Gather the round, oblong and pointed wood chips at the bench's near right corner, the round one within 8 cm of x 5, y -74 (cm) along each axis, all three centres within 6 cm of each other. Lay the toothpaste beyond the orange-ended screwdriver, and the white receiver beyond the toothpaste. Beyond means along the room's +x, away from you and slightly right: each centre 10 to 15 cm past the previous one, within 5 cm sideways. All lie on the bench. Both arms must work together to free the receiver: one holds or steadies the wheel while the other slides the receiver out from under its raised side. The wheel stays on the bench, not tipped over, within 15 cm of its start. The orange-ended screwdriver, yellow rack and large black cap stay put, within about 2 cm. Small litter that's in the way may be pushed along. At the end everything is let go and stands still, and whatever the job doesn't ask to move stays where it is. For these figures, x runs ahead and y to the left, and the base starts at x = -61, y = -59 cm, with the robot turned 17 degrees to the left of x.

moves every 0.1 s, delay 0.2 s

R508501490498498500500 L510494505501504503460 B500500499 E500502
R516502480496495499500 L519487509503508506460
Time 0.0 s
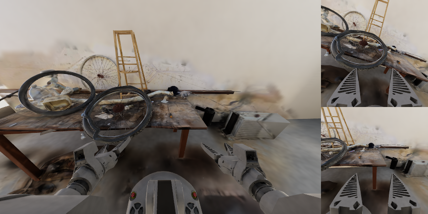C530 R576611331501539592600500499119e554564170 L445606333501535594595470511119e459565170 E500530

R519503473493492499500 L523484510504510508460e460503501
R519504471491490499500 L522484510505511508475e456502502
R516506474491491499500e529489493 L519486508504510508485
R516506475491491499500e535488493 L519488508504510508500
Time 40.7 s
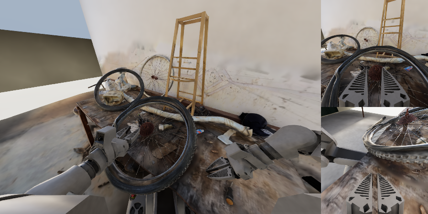C530 R557627309440580505509501600016e630548222 L461588347525526593597500474050e426569183 E500530

R510494492500504501500
R521487483501509501500
R517492485500508501500
R518497483500509501500e487484464
R525497480501513501500e480479455
R523501476499513502500
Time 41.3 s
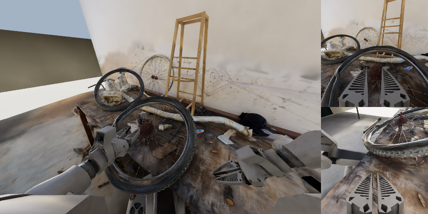C530 R564622304440579513520499598016e624547208 L461588347525526593597500474050e426569183 E500530

R524500478499515502500
R527499478500517501500
R520500484500512501500
R520501485501513501500
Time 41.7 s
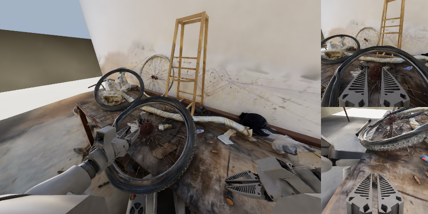C530 R573622296441577523537501593016e616542193 L461588347525526593597500474050e426569183 E500530

R525502481501517501500
R529504476500520502500
R529504476500520502500e447499473
R530504477501521502500e446503478
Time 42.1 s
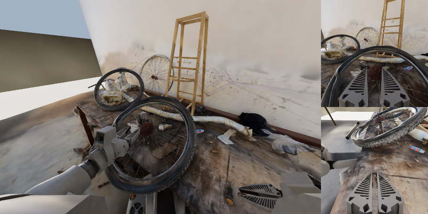C530 R582622289445576536556501583016e601538180 L461588347525526593597500474050e426569183 E500530

R530505479501521501500
R530506479501521501500
R530507476501520502500
R519505485500512501500e473507497
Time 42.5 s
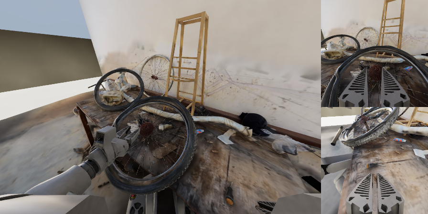C530 R593624280456574551577502564016e582537171 L461588347525526593597500474050e426569183 E500530

R519507486500512501500e475510500
R524509483501515501500
R520508485501512501500
R518509488501511501500
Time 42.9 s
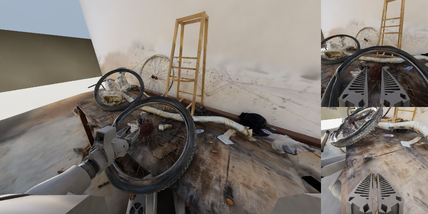C530 R602626272466573559588503547016e570539169 L461588347525526593597500474050e426569183 E500530

R518512488501511501500
R516512489501509501500
R513509492501507501500
R509506496501505501500
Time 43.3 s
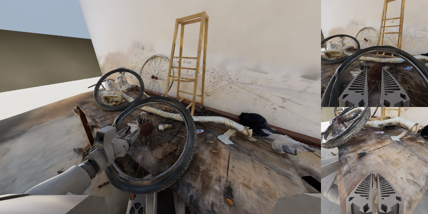C530 R609630266474572564594504534016e563540169 L461588347525526593597500474050e426569183 E500530

R506507498501504500500
R504509499500503500500e499500500
R504510499500503500500e501499500
R503508498
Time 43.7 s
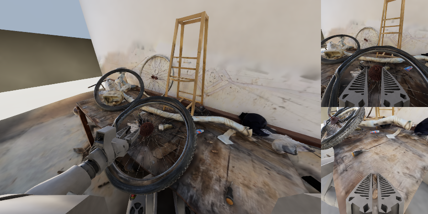C530 R613633264478572566596505527016e561542169 L461588347525526593597500474050e426569183 E500530

R502506498500502500500
R502506499
R502506498500502500500
R502506499
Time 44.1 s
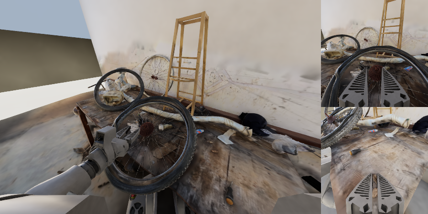C530 R614635263479572567597505525016e561542169 L461588347525526593597500474050e426569183 E500530

R502506500
R502504501
R501502502
R500502502
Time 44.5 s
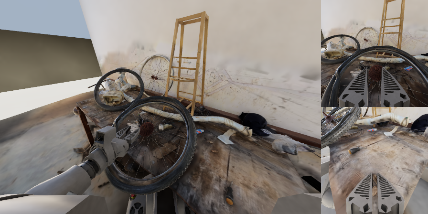C530 R614637263480572567597505523016e561543170 L461588347525526593597500474050e426569183 E500530

R500502501
R500502501
hold
hold
hold
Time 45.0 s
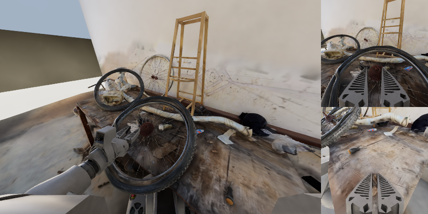C530 R614637263480571567597505523016e561543170 L461588347525526593597500474050e426569183 E500530

hold
R500500501500501500517
R500499501500501500517
R500498500500500501510
R500497499
R500489505500498500500
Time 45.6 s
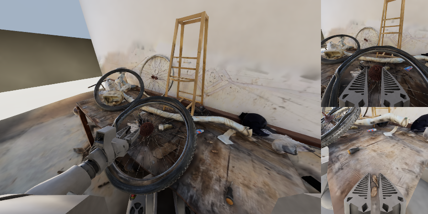C530 R614637263481571568597505523031e561543170 L461588347525526593597500474050e426569183 E500530

R498481512500497500500
R495483522499494500500
R494488529499491500500
R495491528500492500500
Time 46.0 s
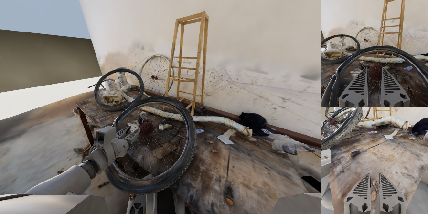C530 R614632267478571567596505526032e564542169 L461588347525526593597500474050e426569183 E500530

R494493531500491501500
R494494536500490500500
R492495538501488500500e538516513
R492496538501488500500e542517517
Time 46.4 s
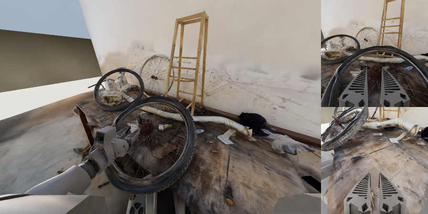C530 R612629278470572563592505538032e576543171 L461588347525526593597500474050e426569183 E500530

R494498538500487500500
R494498534500488501500
R494499535501487501500
R494499536501486500500e547503531
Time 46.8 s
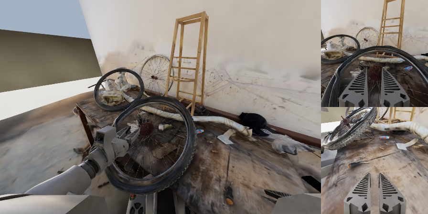C530 R609628293459571557584505554032e593549178 L461588347525526593597500474050e426569183 E500530

R494499533501488500500e542498529
R493501531500488500500
R493502534500487500500
R493500533501488500500
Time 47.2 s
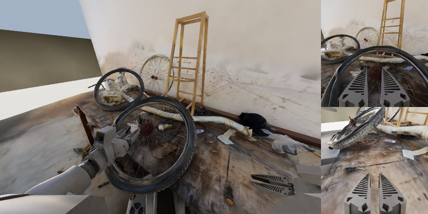C530 R606629307449571549572505569032e611551192 L461588347525526593597500474050e426569183 E500530

R493499534501488500500e532497542
R493500537501487500500e533493548
R493503535500487500500
R493502536500488500500
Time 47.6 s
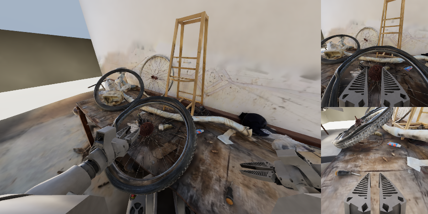C530 R604629319442570541561505579032e621553206 L461588347525526593597500474050e426569183 E500530

R494500538501489500500
R495499537502490500500
R497497527502493499500e510491534
R498497522502495499500e507490527
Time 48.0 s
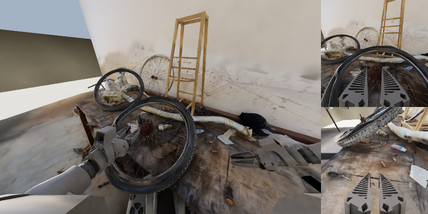C530 R601632331436570530548506588032e629552226 L461588347525526593597500474050e426569183 E500530

R497504516500496500500
R497503517500497500500
R498499518501497500500
R498499514
